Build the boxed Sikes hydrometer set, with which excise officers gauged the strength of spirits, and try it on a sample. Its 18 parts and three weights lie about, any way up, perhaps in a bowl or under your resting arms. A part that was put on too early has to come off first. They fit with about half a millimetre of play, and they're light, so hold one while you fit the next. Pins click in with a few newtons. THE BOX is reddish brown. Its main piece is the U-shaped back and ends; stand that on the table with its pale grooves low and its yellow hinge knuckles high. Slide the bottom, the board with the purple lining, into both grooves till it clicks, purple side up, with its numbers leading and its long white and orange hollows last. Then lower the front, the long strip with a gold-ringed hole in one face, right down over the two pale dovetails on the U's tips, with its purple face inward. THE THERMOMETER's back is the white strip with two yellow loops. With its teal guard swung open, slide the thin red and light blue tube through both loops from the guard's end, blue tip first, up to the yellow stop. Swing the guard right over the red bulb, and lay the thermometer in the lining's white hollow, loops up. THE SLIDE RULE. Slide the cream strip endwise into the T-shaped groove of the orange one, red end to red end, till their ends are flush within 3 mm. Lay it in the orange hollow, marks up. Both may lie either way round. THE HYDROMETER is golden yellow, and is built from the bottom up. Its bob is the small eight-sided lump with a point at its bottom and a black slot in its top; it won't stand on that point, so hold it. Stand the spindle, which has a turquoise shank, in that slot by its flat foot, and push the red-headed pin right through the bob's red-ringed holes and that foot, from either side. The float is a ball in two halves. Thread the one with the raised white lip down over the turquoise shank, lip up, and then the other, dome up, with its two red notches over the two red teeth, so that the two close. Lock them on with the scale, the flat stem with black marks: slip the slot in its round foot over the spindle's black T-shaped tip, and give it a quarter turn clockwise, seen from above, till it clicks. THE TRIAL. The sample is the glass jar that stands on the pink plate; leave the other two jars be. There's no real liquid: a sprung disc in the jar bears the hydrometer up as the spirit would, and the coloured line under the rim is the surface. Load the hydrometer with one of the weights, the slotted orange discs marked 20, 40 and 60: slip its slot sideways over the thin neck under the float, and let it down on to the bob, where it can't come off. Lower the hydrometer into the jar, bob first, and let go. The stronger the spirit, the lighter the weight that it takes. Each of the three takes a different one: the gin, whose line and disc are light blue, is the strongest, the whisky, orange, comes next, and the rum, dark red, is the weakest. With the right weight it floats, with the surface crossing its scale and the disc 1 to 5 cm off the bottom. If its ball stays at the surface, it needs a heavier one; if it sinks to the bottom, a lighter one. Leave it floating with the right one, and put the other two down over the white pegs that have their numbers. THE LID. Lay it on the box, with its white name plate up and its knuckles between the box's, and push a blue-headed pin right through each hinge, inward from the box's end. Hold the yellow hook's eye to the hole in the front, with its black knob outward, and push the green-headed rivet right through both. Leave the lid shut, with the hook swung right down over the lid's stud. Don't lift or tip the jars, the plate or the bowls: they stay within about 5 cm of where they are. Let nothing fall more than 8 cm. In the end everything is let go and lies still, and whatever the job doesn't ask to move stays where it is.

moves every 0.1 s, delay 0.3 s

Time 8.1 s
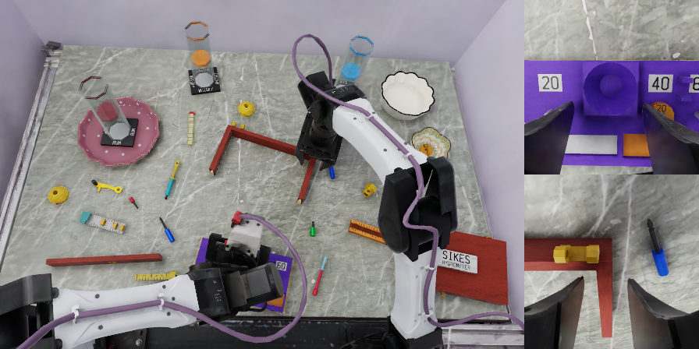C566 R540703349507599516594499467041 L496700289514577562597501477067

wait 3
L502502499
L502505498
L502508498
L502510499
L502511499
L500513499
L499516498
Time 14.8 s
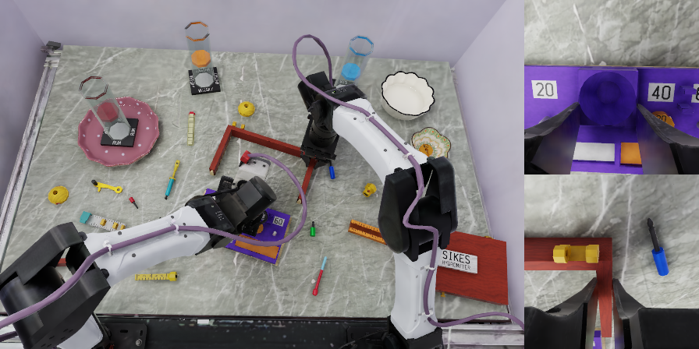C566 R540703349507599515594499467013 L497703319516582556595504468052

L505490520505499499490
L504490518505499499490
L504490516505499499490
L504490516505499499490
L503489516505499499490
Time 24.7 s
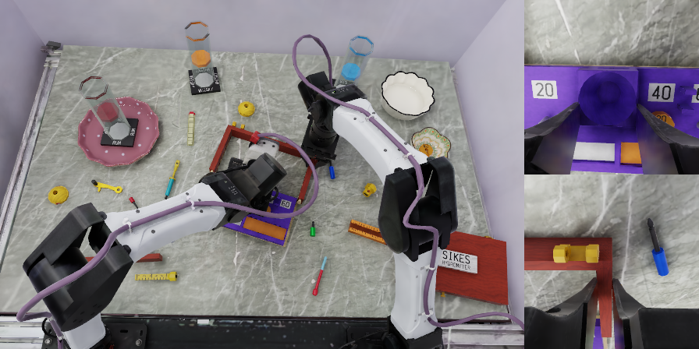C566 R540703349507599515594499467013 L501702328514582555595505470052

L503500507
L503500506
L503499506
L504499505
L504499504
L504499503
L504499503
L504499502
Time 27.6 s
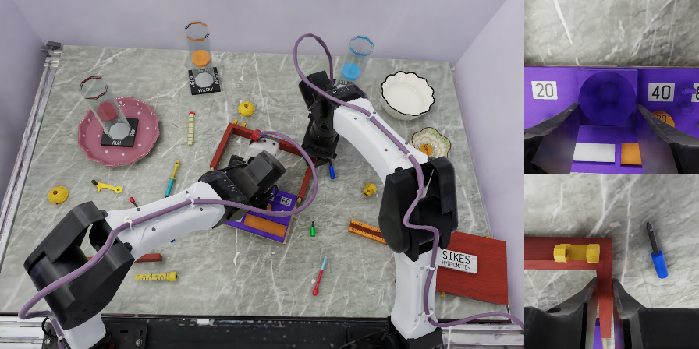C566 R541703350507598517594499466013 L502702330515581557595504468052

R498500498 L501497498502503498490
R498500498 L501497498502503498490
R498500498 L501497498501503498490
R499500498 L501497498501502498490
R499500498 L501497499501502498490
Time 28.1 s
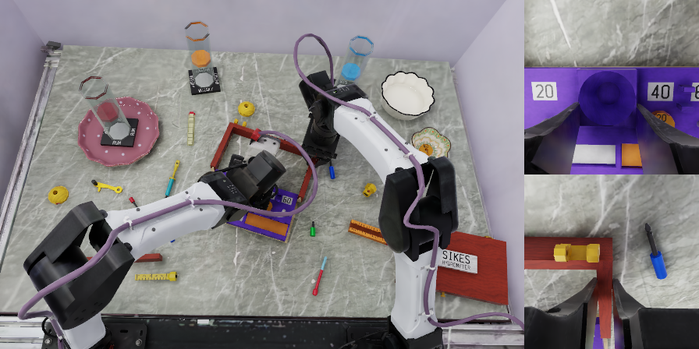C566 R541703350507598517594499466013 L502702330516580557595504468052

L500498499501503499490
L499499501
L499500502500502500490
L499501502
L499501502
L499501502
L499501502
L499501502
L499501502
L499501502
L499501502
L499501502
L497503498499502501490
L496505495497501502490
L497506491497502503490
L497507488496502503490
L497507488496502503490
L495507490496501503490
L495505489497501502490
L495503487498500502490
L495502486499500501490
L495500485500500500490
L495500485
L495500485
L494500488500500500490
L493500491501501500490
L493500493501503499490
L494499495501504500490
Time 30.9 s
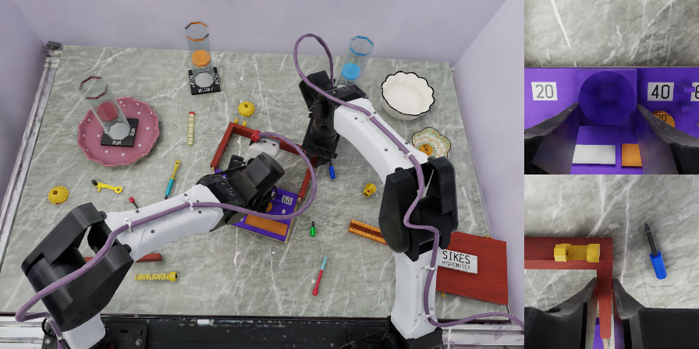C566 R541703350507598517594499466013 L502702330517579559595504468052

L494499495501504500490
L494498495
L494498495
L494498495
L494498495
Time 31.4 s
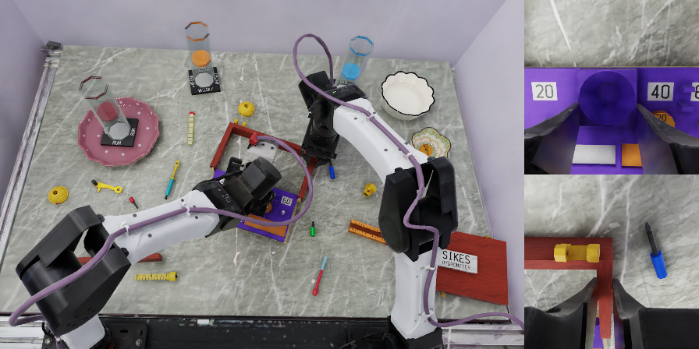C566 R541703350507598517594499467013 L502702330519576562594503467052

L495498495
L495498496
R502500503 L496498497
R503500505 L496499498
R503500506502503500490 L497499498
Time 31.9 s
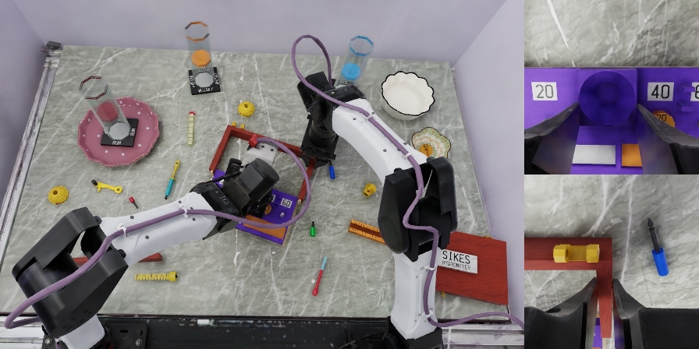C566 R540703349507599515595498469013 L502702329522576561593503464052

R503500506502503500490 L497500499
R504500506502503499490 L497500499
R504500507502503499490 L497500500
R504500507502503499490 L498501499
R503500506502503500490 L498501499
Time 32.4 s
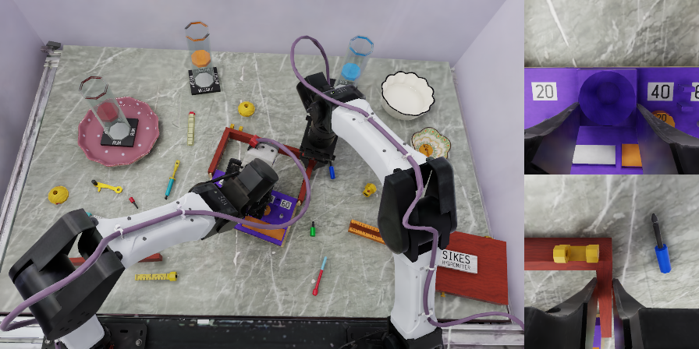C566 R540703348506599514595499469013 L501701329522577561593503463052

R503500506502502500490 L498501499
R503500506502502500490 L498501500
R503500506502502500490 L498501500
R503500506502502500490 L498501500
R503500506 L498501500
R502500504 L498501500
R501500503
R501500503
R501500503
R501500503
R501500503
R501500503
R501500503
R501500503
R501500503 L501499498499499500490
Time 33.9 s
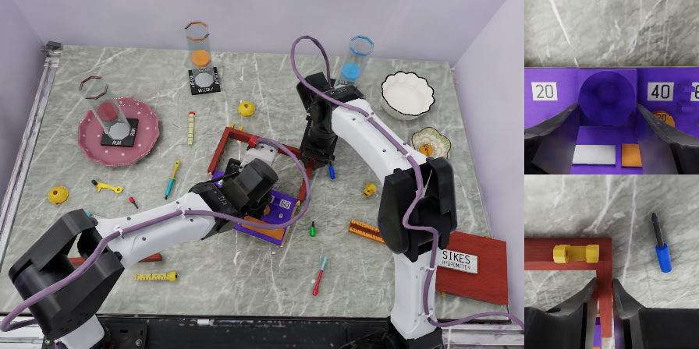C566 R539703348506599514595499468013 L501702329521577561593503464052

R501500503 L503498497
R501500503 L503497497499498501490
R501500502 L502496498499497501490
R501500502 L502497499
R501500502 L503498500
R501500502 L503498501
R501500502 L504498502
R501500502 L504498502
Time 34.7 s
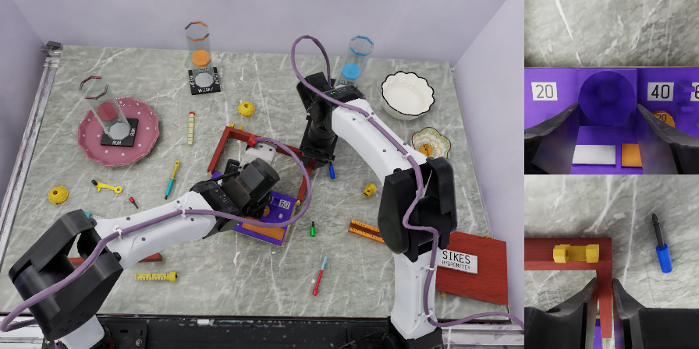C566 R539703348506599515595499468013 L500701328518578560594503467052

R501500502 L504498502
R501500502 L504499503
L504499503
L504500503
L504500503
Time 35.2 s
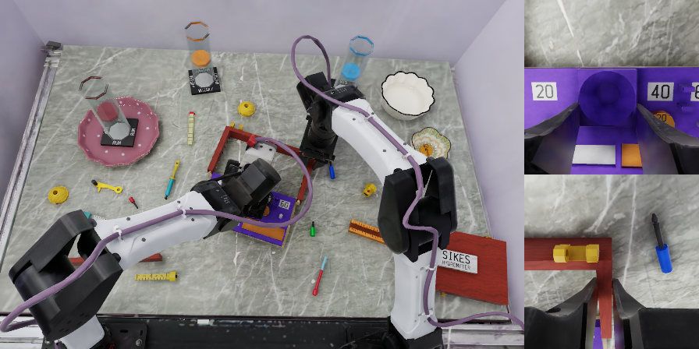C566 R539703348506599515595499468013 L500701328517578560595504468052

L503500503
L503500503
L503500502
L503500502
L503500501
L503500501
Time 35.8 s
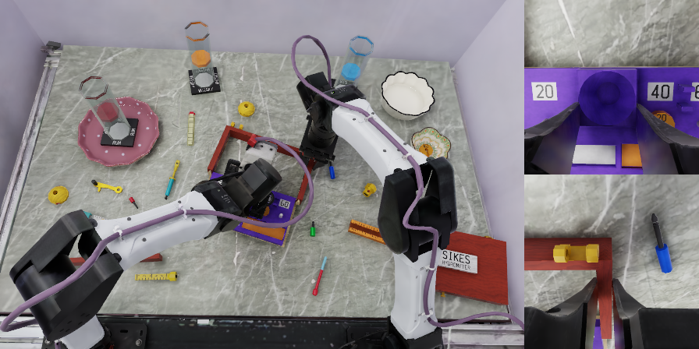C566 R539703349506599515594500467013 L500701328516578561595505468052

L503500501
L503500501
L503500500
L502500500
L502498500
L501497501
L501496501501501498490
L502494501
L501494500
L501494501
L501494500
L501495500
L501494501
L501495500
L501495500
L500495500
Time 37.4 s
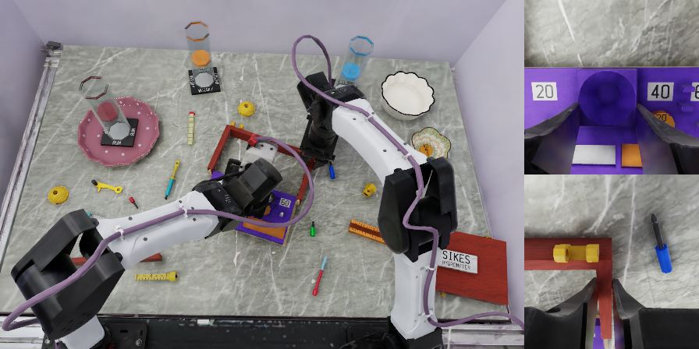C566 R540703349506599515594500467013 L501700329517577561595504468052

L499497500
R499501498 L498499500499501500490
R498501497 L497500501
R499501496 L495501501498500501490
R499501496 L495501500
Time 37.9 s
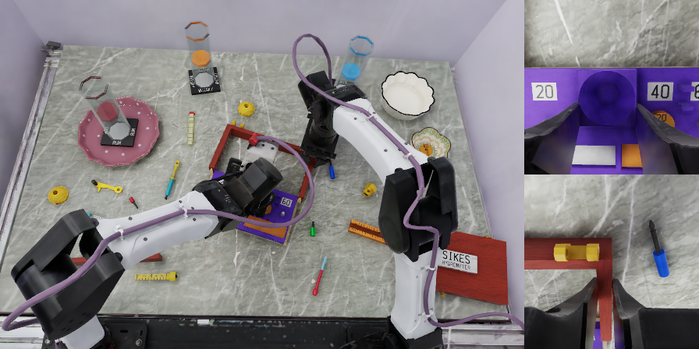C566 R540703350506598516595499468013 L502700329518577561594504467052

R498501496 L496501500
R498501496 L496501500
R498501496 L496501500
R499501497 L496501500
R499501497 L496501500
R499501497 L496501500
R499501497 L496501499
R499501497 L497501499
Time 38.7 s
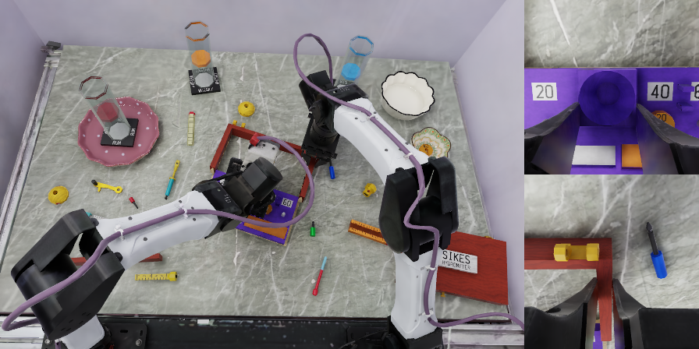C566 R541703350506598517595499468013 L502700329519577561594503466052

R499501497 L497501499
R499501497 L497501499
R499501497 L497502499
R499501497 L498502499
R499501498 L498502499
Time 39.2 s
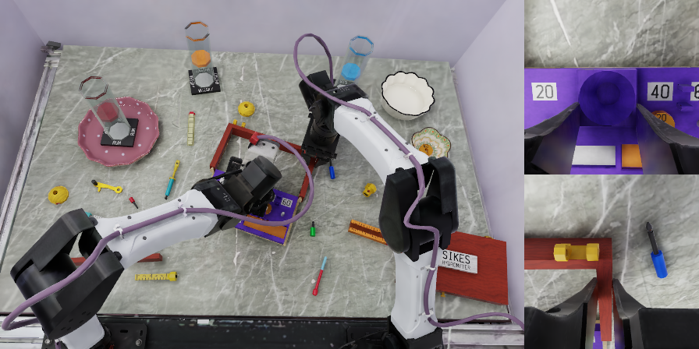C566 R541703350506598517594499467013 L502700329519578560594503465052

R499501498 L498503496499500502490
R499501498 L499504493
R499500498 L499505492498501502490
R499501498 L498506490497502502490
R499501498 L497506492497501502490
R499500498 L497506492498501502490
R499501498 L497504491
R499501498 L497503490499500501490
L497502489500500500490
L497500488501500499490
R499501499 L496500488
L497501489
L496503493502499500490
L496504496
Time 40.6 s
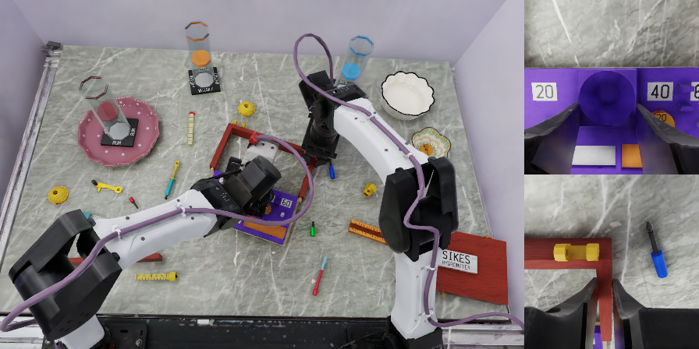C566 R541703350507598517594499467013 L501699328520578560594503466052

L495504498
L496505499503499500490
L495506500503499500490
L496507501504499500490
L496506500503499500490
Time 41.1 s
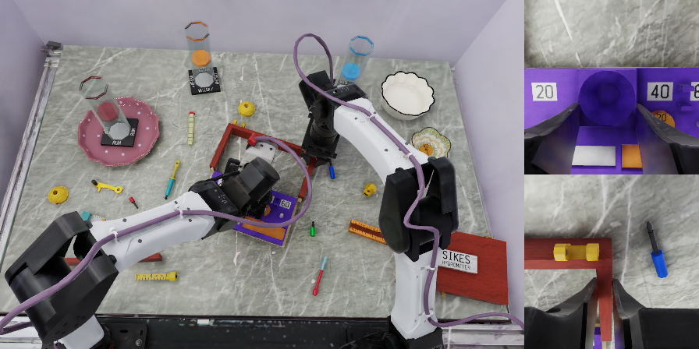C566 R541703350507598517594499467013 L501699328520578560594503466052

L497506499
L497506498
L497506498
L497506497
L497506497
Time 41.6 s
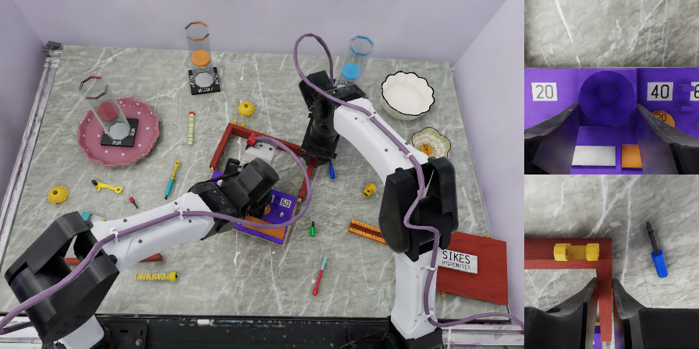C566 R541703350507598517594499467013 L501700328520576561594503466052

L497505498
L496504499
L496503499
L496502499
L496502498
L497502498
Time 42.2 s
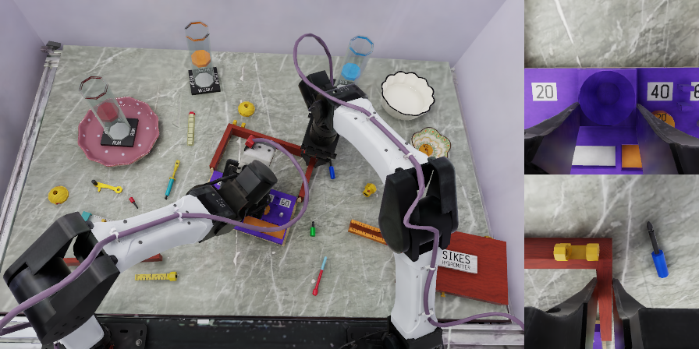C566 R541703350507598517594499467013 L501700329521575563594502466052

L497502498
L497502498
L496502499
L496502499
L496502498
L497502498
L497502498
L497502498
L497502498
L497502498
L497502498
L497502498
L497502498
L499501496
L502499495499501501490
L503499495
L501498500
L501498504498500500490
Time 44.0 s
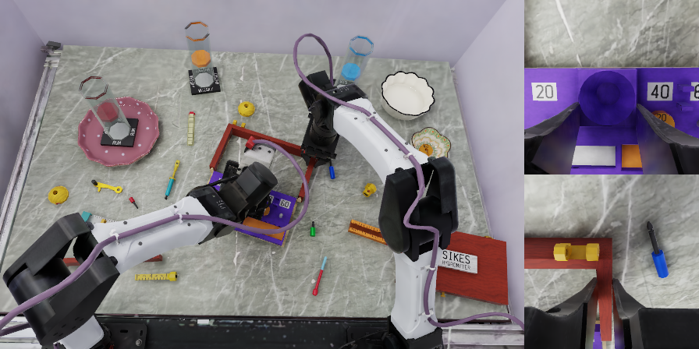C566 R541703350506598517594499467013 L500701328520575563594503466052

L507497504498501497490
L513497503498503495490
L514496503499503494490
L514496503499503494490
L514496503499503494490
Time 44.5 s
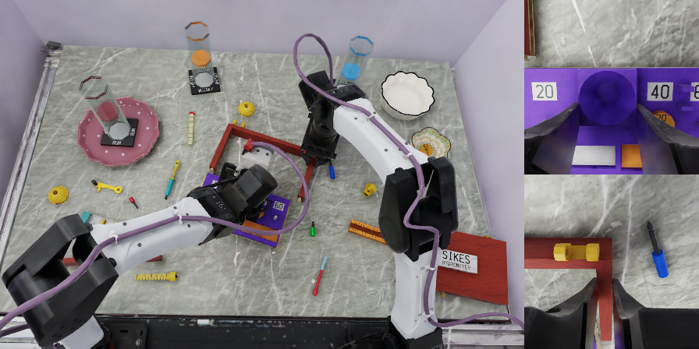C566 R541703350506598517594499467013 L497701327515576563594508468052

L514496503499503494490
L514496503499503494490
L514496503499503495490
L512497504499502495490
L508499503499501497490
L504502501
L503502501
L503502501
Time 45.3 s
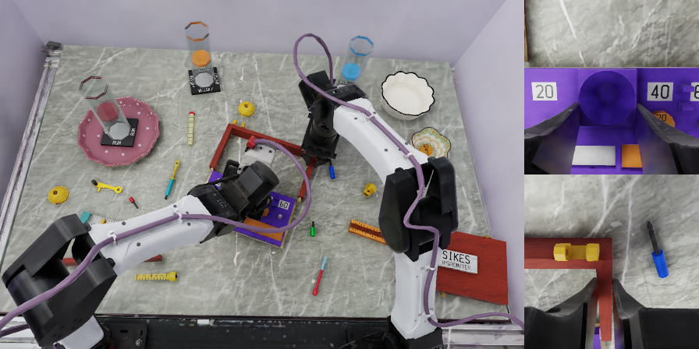C566 R541703350506598516594499467013 L500699327519576562594504466052

L503502502
L503501502
L502500502
L502499502
L502498502
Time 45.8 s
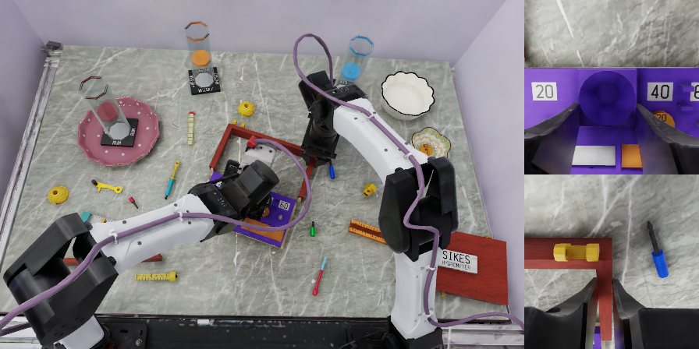C566 R540703350506598516594499467013 L500700327519577561594504466052

L502498502
L502498502
L502498502
L502498502
L502498502
L502498502
L502498502
L502499502
L502501503502500498490
L502501503
L502501503
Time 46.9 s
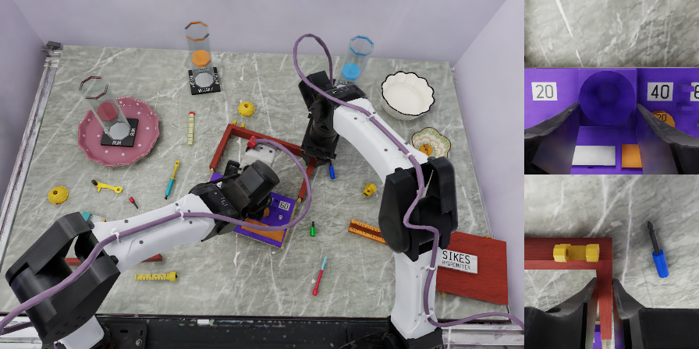C566 R540703350506598516594499467013 L500700327519577561594504466052

L502501502
L501501502
L501501502
L501501502
hold
hold
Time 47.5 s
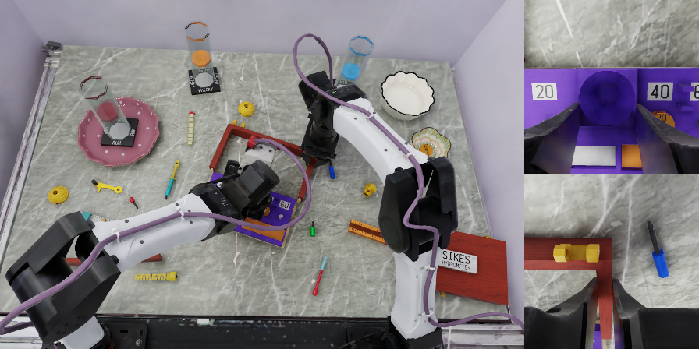C566 R540703350506598516594499466013 L500700328519577561594503467052

hold
hold
hold
hold
L499501500501502500490
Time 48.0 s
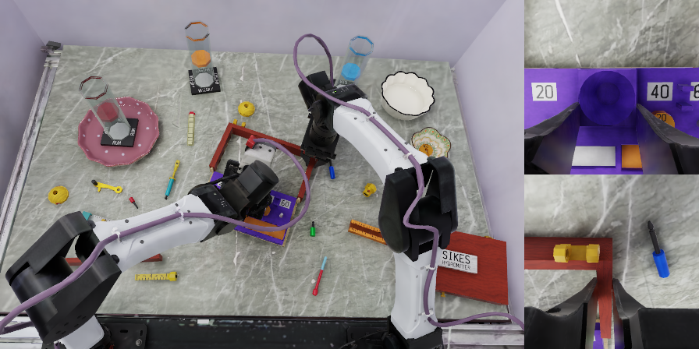C566 R540704350506598516594500466013 L501701328520576562594502467052

L499501501501504500490
L499501501501504500490
L499499501501503500490
L497499500
L497499499
L497498499
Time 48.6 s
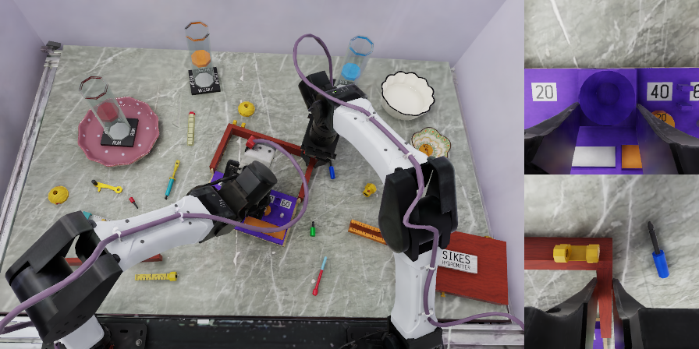C566 R540704350506599516594499467013 L501701329522575562594501465052

L497498499
L496498499
L496498499
L496498499
L496498499
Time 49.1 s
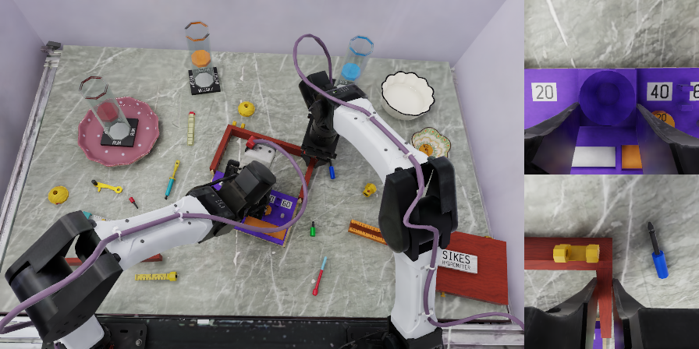C566 R541704350506599516595499468013 L502702329523575562593500464052

L496498499
L496498499
L496498499
L496498499
L496498499
L496498499
L496498499
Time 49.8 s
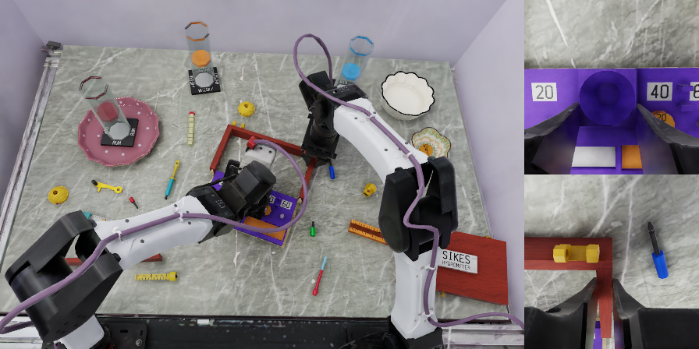C566 R541704350506599516595500468013 L501702329523575562593501463052

L496499499
L497499499
L497500500
L497500500
L498500500
L498501500
L499501502
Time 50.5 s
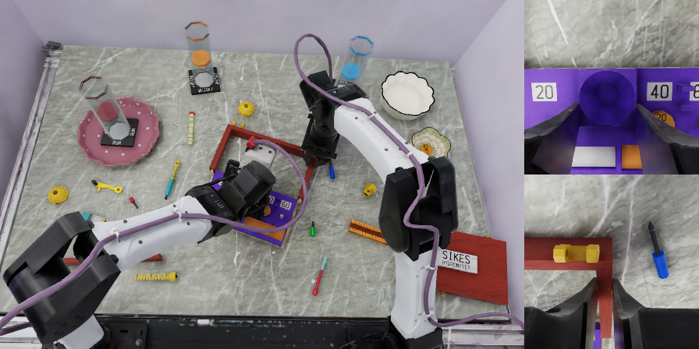C566 R540704350505599516595500468013 L501701328523575562593501463052

L499501504500498500490
L500501505
L501502506501497499490
L502502508501496499490
L503502509501496499490
L503502509501496499490
L503502509501496499490
L503502509501496499490
L503502509501496499490
L503502508501497499490
L502502507
L502501504
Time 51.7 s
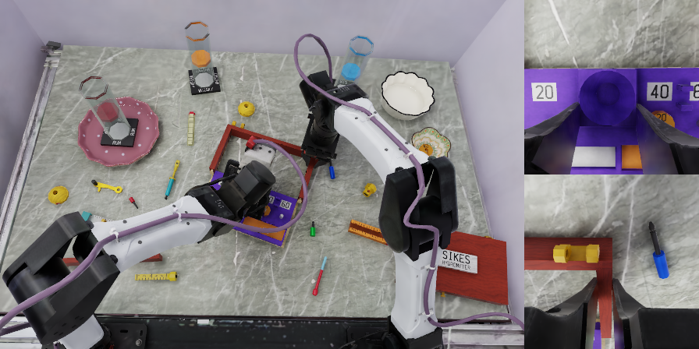C566 R540704350505599516595500468013 L501701329523575562593501465052

L503501502
L503501501
L503501500
L502500500
L502500500
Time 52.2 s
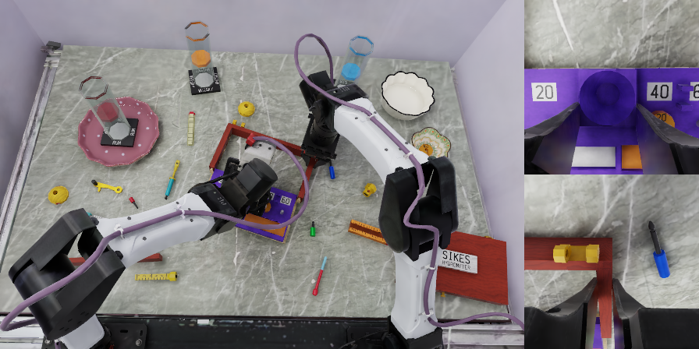C566 R540704350505599516594500467013 L501701330521575563594502467052

L502500500
L502500500
L502500499
L502500499
L502500499
L502500499
L502500499
L502500499
L502500499
L502500499
L502500499
L502500499
L503500503
L504500507
L506500513
L506499518
L507498521
L506498521
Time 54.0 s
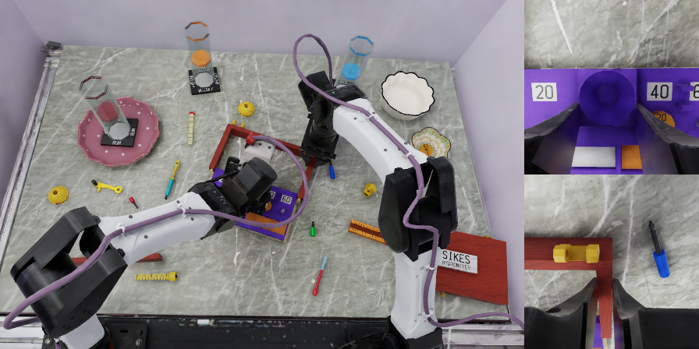C566 R540704350506598516595499468013 L502702332522574564594501467052

L506499520
L505499519
L505499518498502502490
L504499517497502502490
L504499516497502502490
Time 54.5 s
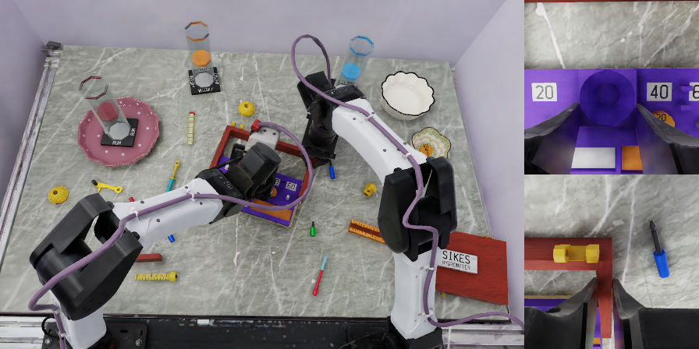C566 R540704350507598516595499469013 L505702341523572565594500467052

L504499516497502502490
L505500515497502502490
L505500515497502502490
L505500515496502502490
L505500514496502503490
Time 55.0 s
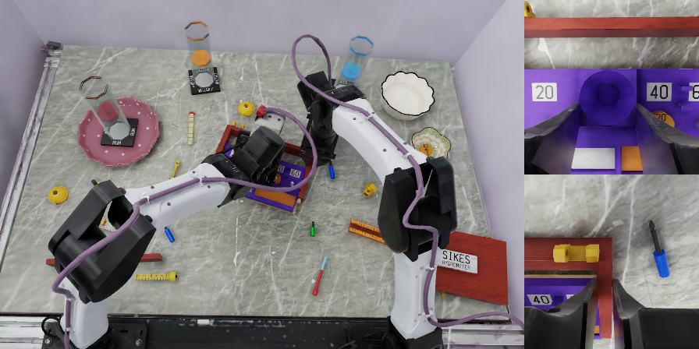C566 R540704350507598516595499468013 L508702350524572566594500466052

L504500511496502503490
R497499497 L502499509497501502490
R494499496 L502491514501499499490
R494499496 L503483519505497496490
R495499496 L505475525509496494490
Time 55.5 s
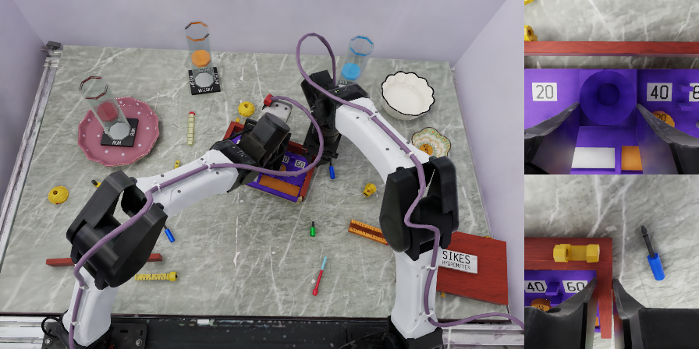C566 R542704351507598517594499465013 L511702355524573564593500464052

R495499496 L506467530513495492490
R495500496 L506467530512495492490
R496500496 L506468528512495492490
R497500496 L507468525511496493490
R499500495 L508469523510496493490
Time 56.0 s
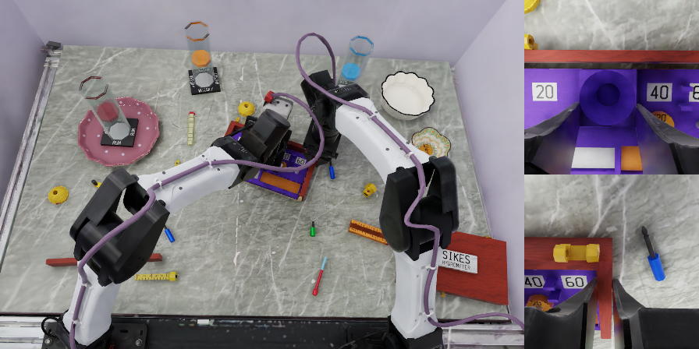C566 R541704351507598517594499465013 L511702358525572565593500464052

R499500495 L507475517507497495490
R499500496 L506480512505497496490
R500500496 L505484508504498497490
R500500496 L504487505502499498490
R500500496 L504490503
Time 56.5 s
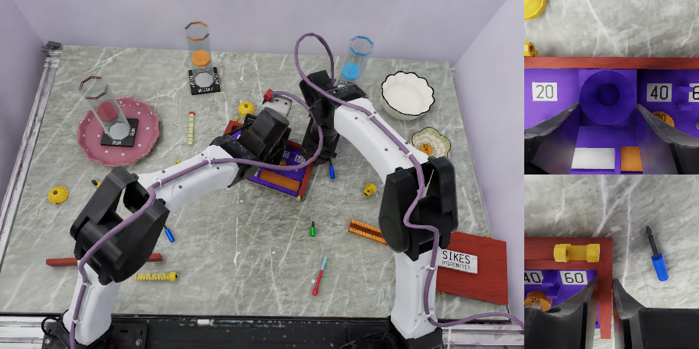C566 R541703351507598518594500466013 L511701358524571566594501465052

R500500496 L503492501500499499490
R500500496 L503492500
R500500496 L503494498499500500490
R500500496 L502497496498500500490
R500500496 L501499493497500501490
R500500496 L501499494
R500500496 L501499494
R500500496 L502498494
R500500497 L502498494
R500500497 L502498494
R500500497 L502498495
R501500498 L502499496
R502500499 L502499498
R502500499 L501499499
